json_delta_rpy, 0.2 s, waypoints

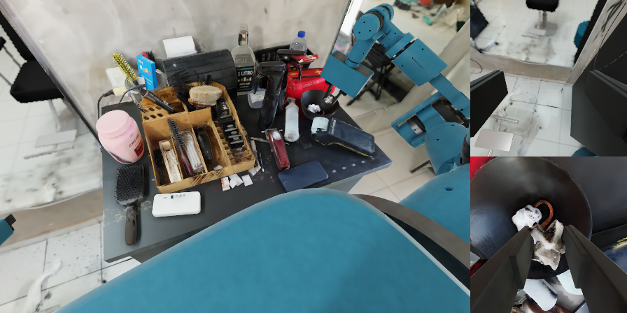R 451 -685 103, 11 1 -99, -96 -24 -11, 28. L 544 420 43, 77 -1 -64, -1 -100 1, 72. Base. Head -30 54. Camera 53 -31 649, 50 -31 -81, -50 -87 2

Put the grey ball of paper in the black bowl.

{"right": {"position": {"x": 12.2, "y": -4.7, "z": -1.0}, "rotation": {"roll": -0.2, "pitch": -0.3, "yaw": 0.0}, "grip": 0.34}, "left": {"position": {"x": 0.1, "y": -0.2, "z": 0.0}}, "head": {"pan": 0.1, "tilt": -0.2}}
